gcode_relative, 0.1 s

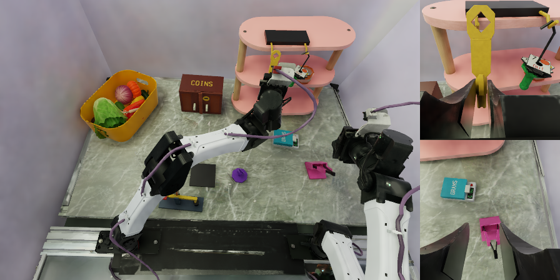R 255 -352 240, 91 -6 -42, -7 -100 1, 40. L 447 -141 317, 98 -13 17, -13 -99 0, 14. Camera -144 44 846, 55 1 -83, 2 -100 1

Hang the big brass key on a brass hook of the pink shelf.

T1 G91 G1 X0.3 Y0.6 Z-1.1 A0.1 B0.6 C0.2 S39.5
T2 G91 G1 X3.3 Y0.0 Z-1.9 A0.0 B0.0 C0.0 S0.0
